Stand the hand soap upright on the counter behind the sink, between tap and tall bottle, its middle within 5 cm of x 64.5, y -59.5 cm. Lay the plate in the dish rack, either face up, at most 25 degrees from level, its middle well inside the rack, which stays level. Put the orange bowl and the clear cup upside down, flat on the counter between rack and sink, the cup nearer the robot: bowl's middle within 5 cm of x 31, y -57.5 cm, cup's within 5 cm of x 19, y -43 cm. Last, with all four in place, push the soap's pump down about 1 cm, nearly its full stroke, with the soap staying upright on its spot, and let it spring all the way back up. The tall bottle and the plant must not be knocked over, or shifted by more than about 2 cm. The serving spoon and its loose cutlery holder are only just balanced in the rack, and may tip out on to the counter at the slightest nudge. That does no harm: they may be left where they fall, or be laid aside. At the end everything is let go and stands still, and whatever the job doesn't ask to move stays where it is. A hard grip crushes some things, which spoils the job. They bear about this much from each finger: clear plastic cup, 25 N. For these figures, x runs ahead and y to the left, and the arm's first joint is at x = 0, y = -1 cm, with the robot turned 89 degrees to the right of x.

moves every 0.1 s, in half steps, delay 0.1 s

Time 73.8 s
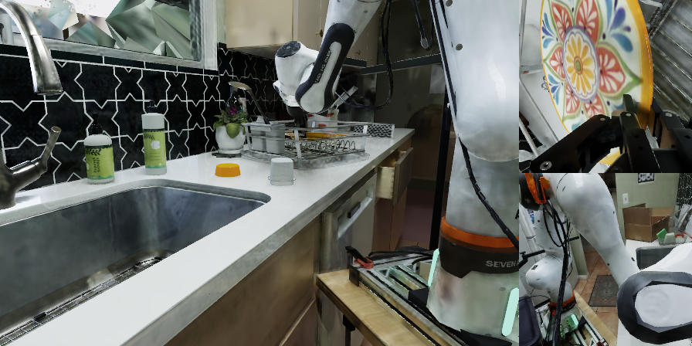C512 R541530556523572566475570433016e567436417

R499512493
R499510493
R499508493
R499504493
R499504493497502500514
R499504493497502500513
R499504493497502500513
R501502494499500498510
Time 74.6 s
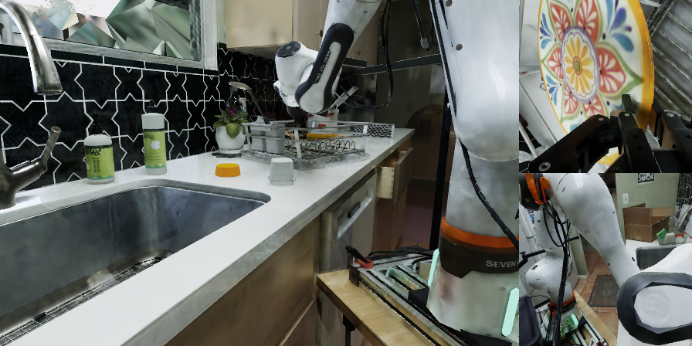C512 R541532555524573564474568432028e567436417

R498488501
R498480504
R498480504
R500482503
R501486502
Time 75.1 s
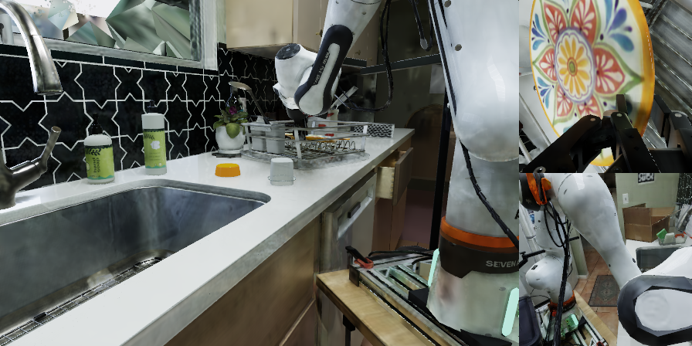C512 R541532555523573564474568432029e567436418

R503490500
R503494497
R503494495
R501492492
R496474483
